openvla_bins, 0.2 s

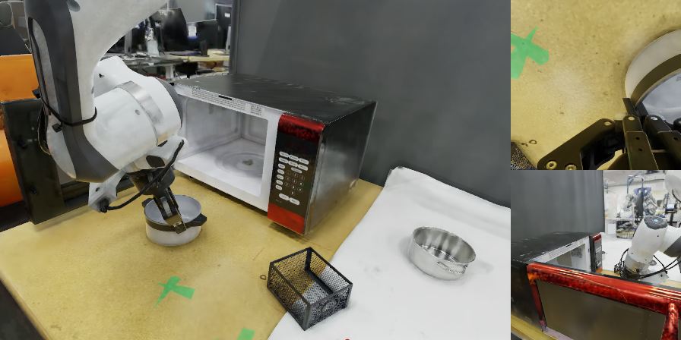R -160 117 660, 24 81 54, -39 -42 81, 5. Camera 458, 8 -90 -43

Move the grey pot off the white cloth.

128 128 128 128 128 128 1
